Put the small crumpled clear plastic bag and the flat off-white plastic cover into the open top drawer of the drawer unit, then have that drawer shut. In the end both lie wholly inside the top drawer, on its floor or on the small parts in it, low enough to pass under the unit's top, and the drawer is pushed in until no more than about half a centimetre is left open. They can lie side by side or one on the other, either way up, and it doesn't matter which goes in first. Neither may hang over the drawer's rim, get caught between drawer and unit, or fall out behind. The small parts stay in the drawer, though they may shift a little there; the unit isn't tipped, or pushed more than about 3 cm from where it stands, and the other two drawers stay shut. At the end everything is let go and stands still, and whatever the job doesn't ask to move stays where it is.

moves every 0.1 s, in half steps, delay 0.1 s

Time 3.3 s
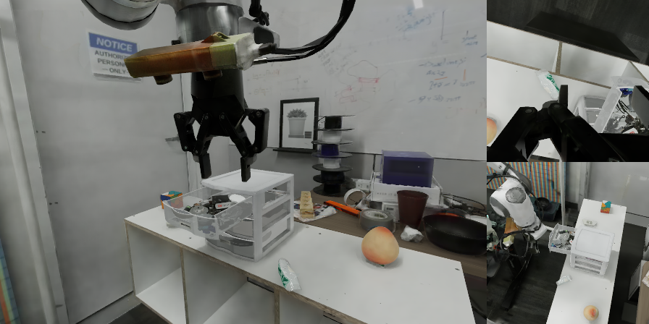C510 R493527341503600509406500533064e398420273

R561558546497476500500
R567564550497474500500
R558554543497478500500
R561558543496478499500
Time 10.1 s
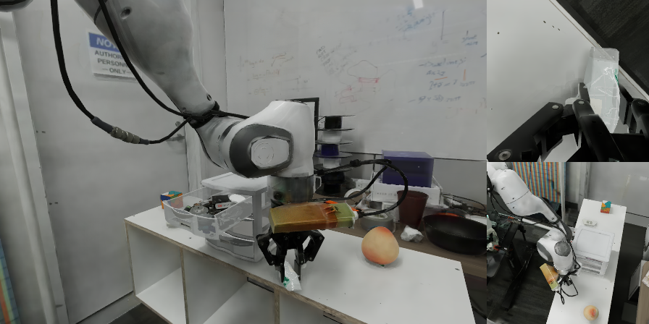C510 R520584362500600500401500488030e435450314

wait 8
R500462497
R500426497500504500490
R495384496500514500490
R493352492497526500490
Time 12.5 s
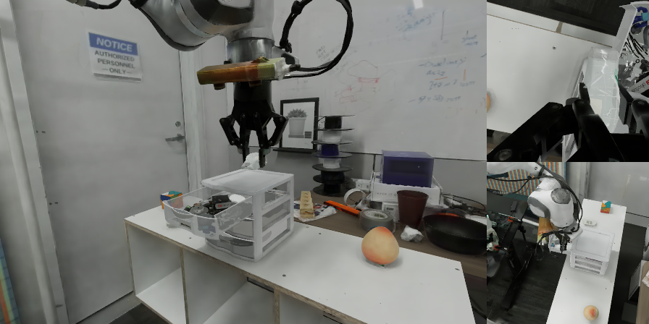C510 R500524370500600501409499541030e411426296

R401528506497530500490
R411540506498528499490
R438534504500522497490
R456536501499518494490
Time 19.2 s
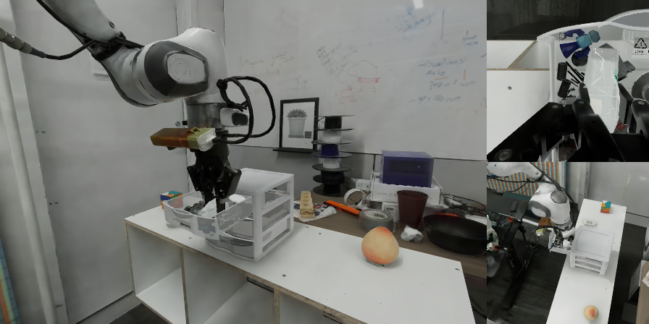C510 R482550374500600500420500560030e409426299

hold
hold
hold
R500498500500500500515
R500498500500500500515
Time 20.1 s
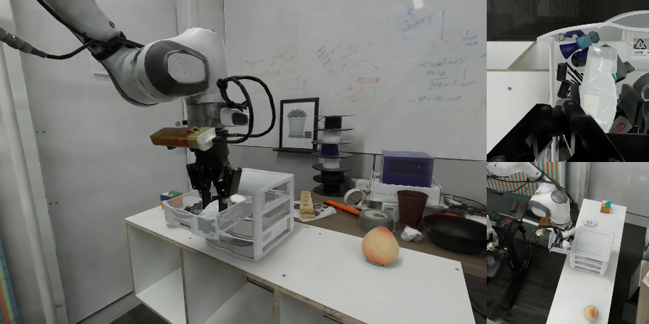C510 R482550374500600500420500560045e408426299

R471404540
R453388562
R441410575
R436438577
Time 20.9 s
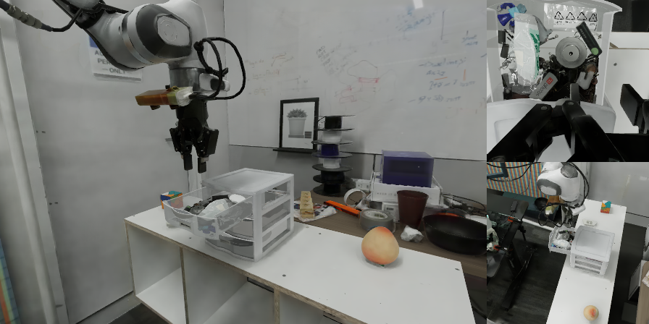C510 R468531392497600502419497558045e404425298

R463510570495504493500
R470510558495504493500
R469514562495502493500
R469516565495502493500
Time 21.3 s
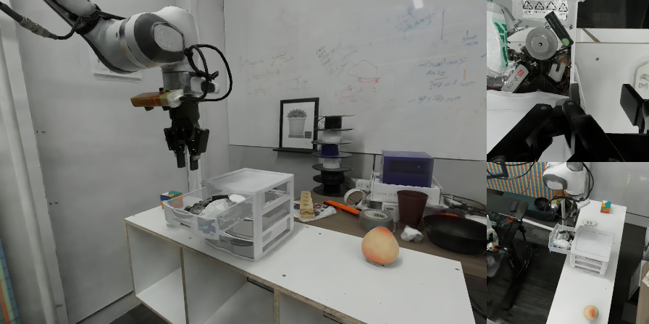C510 R461531401498600502419497558045e404427302

R463520573495504493500
R473518557497504495500
R472526562497504495500
R472532565497504495500
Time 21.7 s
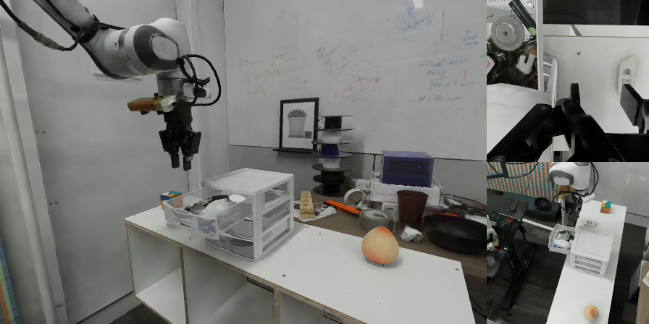C510 R455534410498600502419497558045e404429308

R467540574497504495500
R474534561497504495500
R477544561497504495500
R479554562498504493500
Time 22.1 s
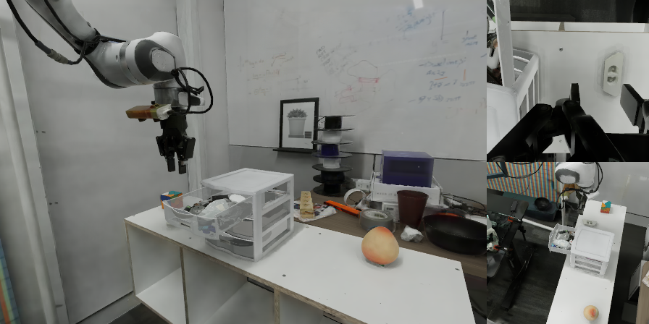C510 R449538418498600500419498558045e404433314

R477564568499504494500
R483552558499502494500
R488562557502502494500
R491570557502504494500
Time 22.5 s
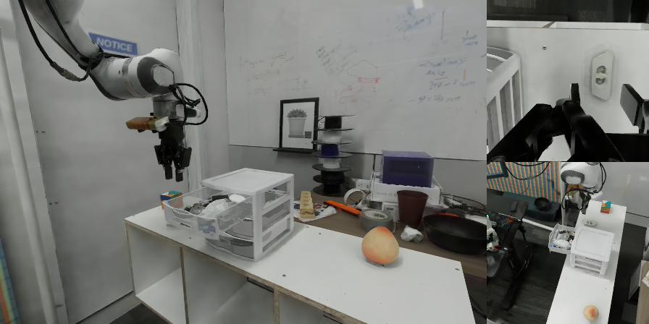C510 R445546424497600499419498558045e404438321

R491576557502504494500
R492566549502504494500
R495562545502504494500
R500556538505504494500
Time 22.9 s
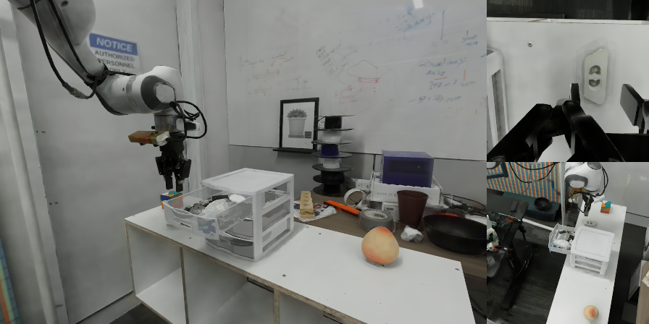C510 R443556429497600498419499558045e405443327

R501548534505504494500
R502544530505504494500
R499536527504504495500
R500530526504504495500
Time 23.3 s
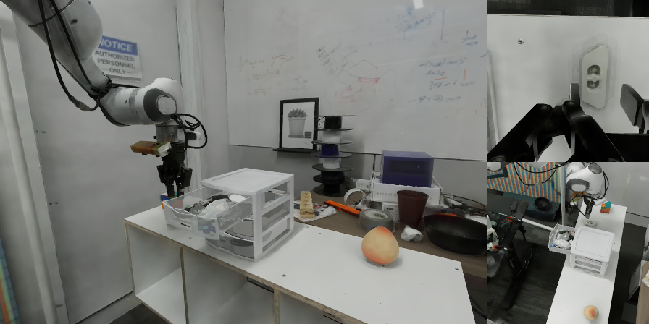C510 R443562431498600498419499558045e406446330

R499526524504504495500
R499524524504504495500
R499524524504504495500
R499526524504504495500
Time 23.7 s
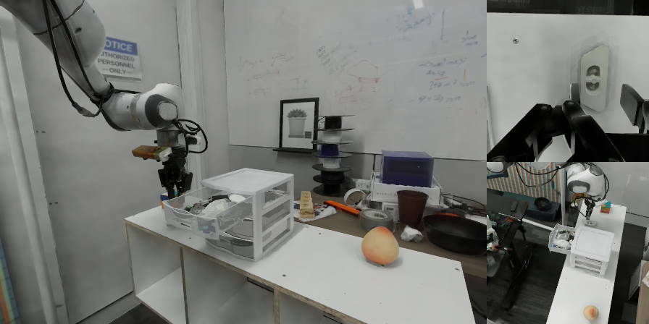C510 R443565432498600498419499558045e406448332

R498520522504504495500
R500516520504504495500
R499510517505504494500
R499506517505504494500
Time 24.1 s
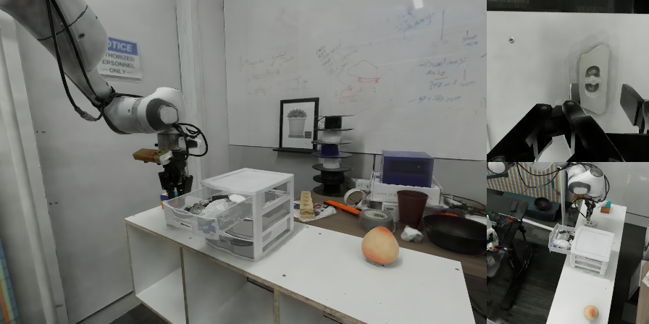C510 R443567433498600498419500558045e406450333

R500504516504502495500
R499504514504502495500
R501506511
R502506507
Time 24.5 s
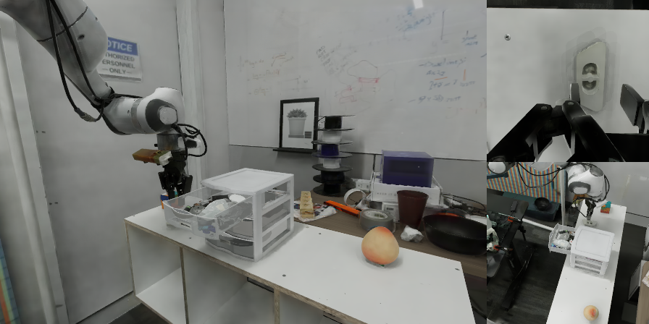C510 R443567435499600499419499559045e406450333

R505504504
R506500499
R507498498
R504498498
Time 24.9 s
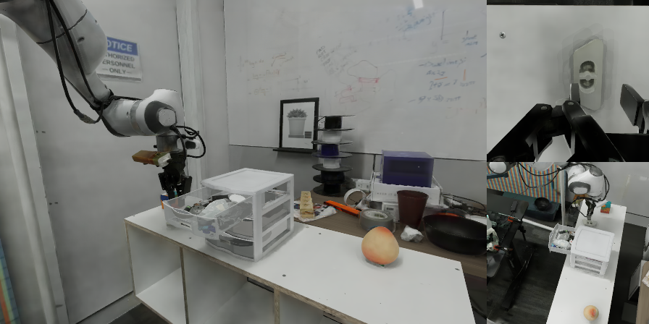C510 R443568435499600500420500560045e406450333

R504498498
hold
hold
hold
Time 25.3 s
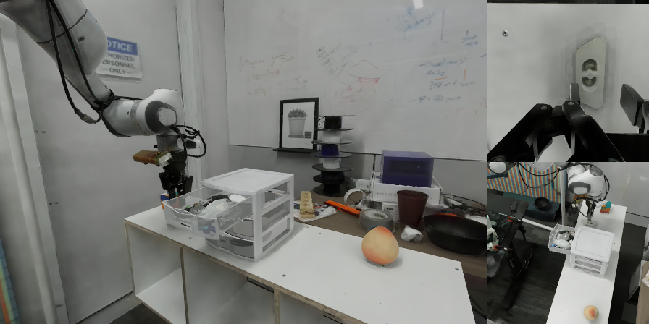C510 R443568435500600500419500559045e406450333

hold
R500524497500498500519
R501544498500494500519
R501546498500494500516
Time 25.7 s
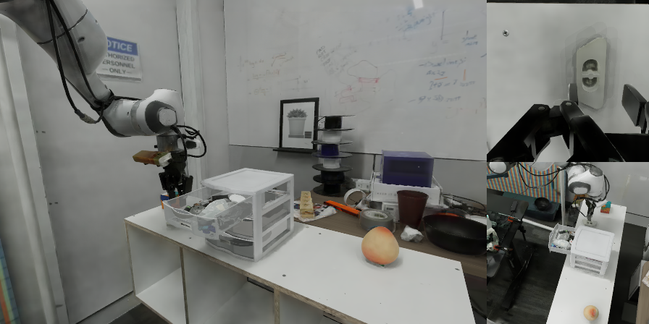C510 R443569435500600500419501559057e406451334

R501552498500494500507
R503548500502492501500
R502540501502492501500
R502530501502492501500
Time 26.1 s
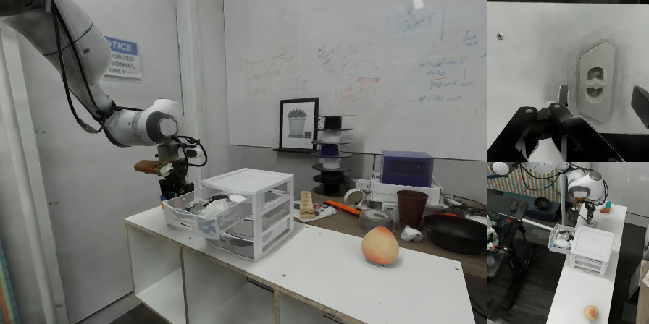C510 R444576434501600499419501558064e406454336

R502524501502494501500
R500520503503494502500
R500520503503494502500
R500522503502494504500
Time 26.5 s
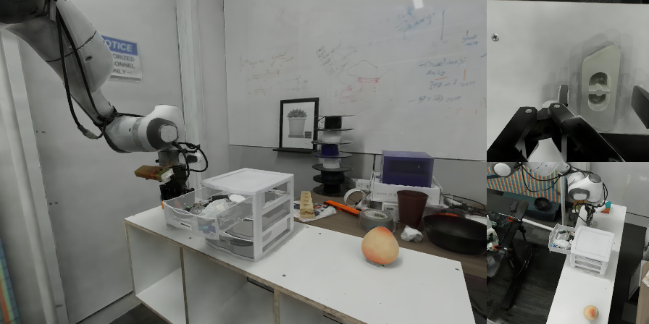C510 R444580434501600499418502558064e407456337

R499522502
R500522503
R499516504
R501510506
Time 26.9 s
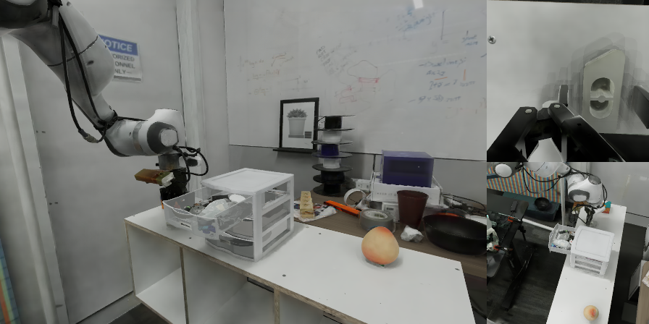C510 R444582434501600499418502557064e407457338

R501506506
R501502506
R499502504
R499502504
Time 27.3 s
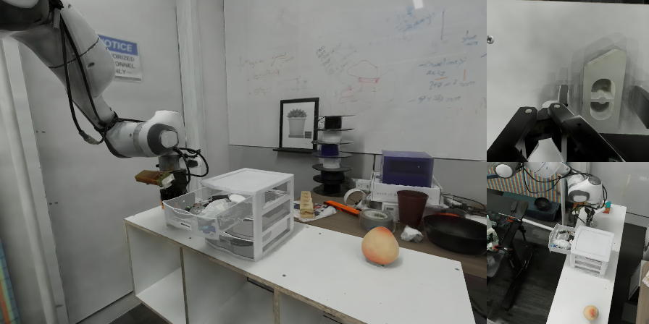C510 R444583434502600499418502557064e407457338

R499504504
R500502503
hold
hold
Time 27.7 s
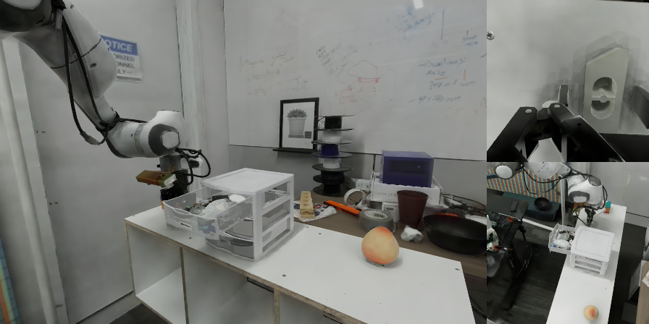C510 R444583434500600500417501555064e408457338

R494500501
R494500501500502500460
R497500500500502500460
R498500499500502500460
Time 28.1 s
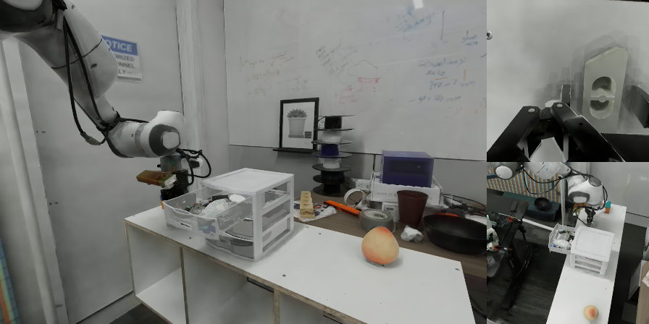C510 R444583435500600500417500555051e408458338

R498500499500502500460
R500500500498500499460
R501500498500500497465
R501500498500500497465
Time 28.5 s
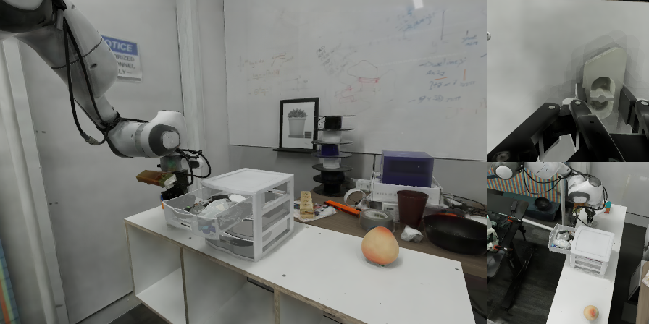C510 R444583435499600500417499556035e408458338

R501500498500500497465
hold
hold
hold
hold
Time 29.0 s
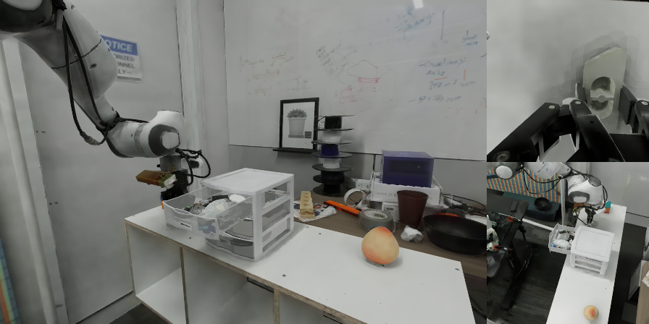C510 R444583435500600500417500555035e408458338

hold
hold
hold
hold
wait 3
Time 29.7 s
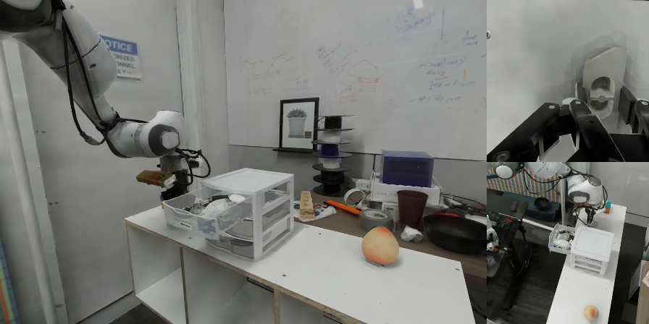C510 R444583435500600500417500556035e408458338

hold
hold
hold
hold
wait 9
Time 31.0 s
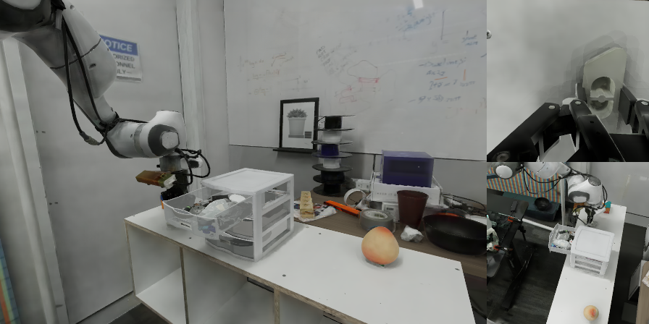C510 R444583435501600500417501556035e408457337

R497464490
R498430483
R502392466
R503362451499502502490
R506350428
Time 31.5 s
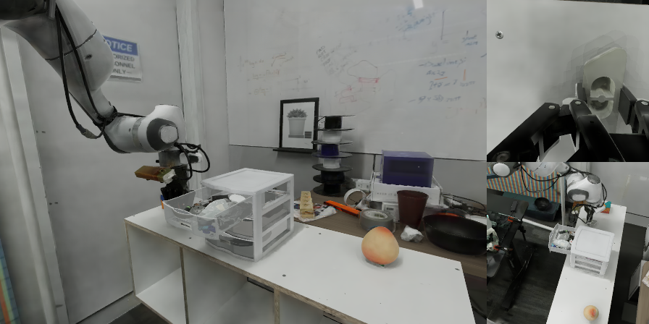C510 R445574433501600501417501556035e407451333

R505350413
R507358401498502503490
R507368394
R510376388
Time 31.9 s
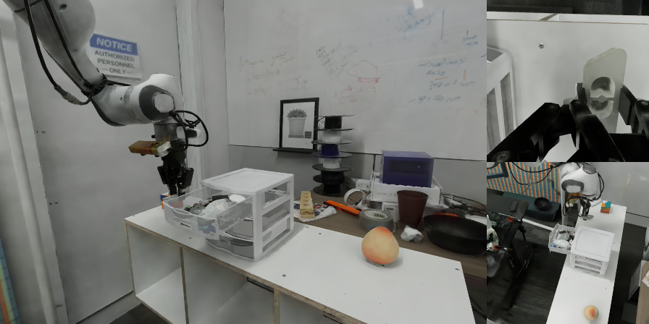C510 R448555421502600500419501558035e404438321

R509380385499498504490
R513384383
R516386383
R521400389500498503490
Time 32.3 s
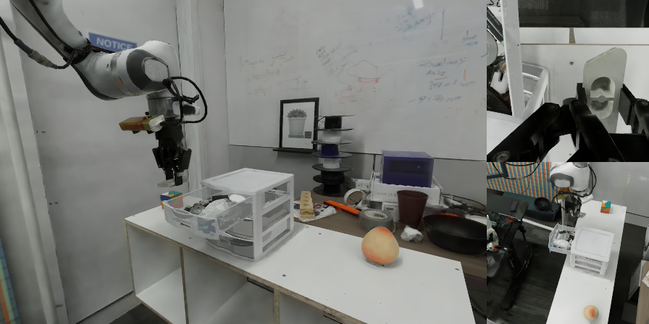C510 R451540406501600499420501560035e402428306

R524416399
R525430410
R538458420
R550480430
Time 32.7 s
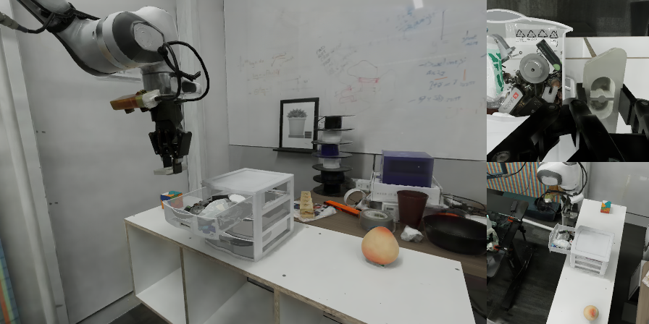C510 R456531392501600500421501561035e400423294

R555494439
R541496461
R536506483
R530510498
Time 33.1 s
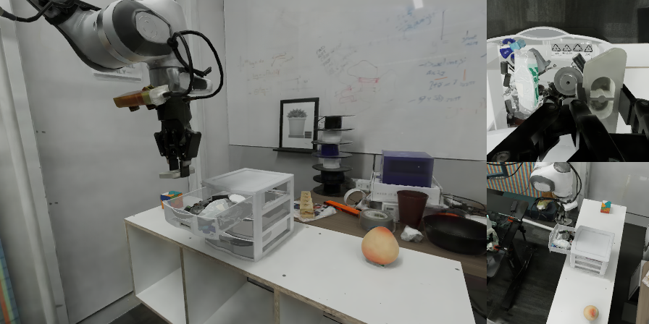C510 R462532382500600498421501561035e400422291

R529514508
R531516512
R532516515
R530514516504498501490
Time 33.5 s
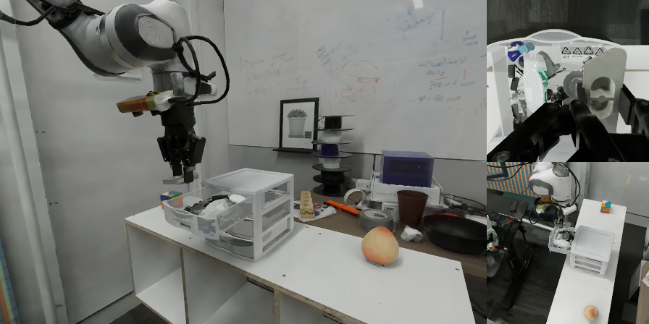C510 R465535381500600498420501560035e401422291

R529512518
R526508518
R525508520504496501490
R522506520504496501490
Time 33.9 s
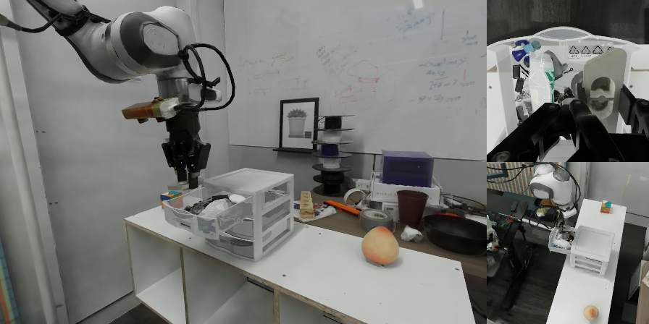C510 R467538380501600498421502561035e402423293

R520502520504496501490
R517498521506496502490
R515494522506496502490
R514492521506496502490
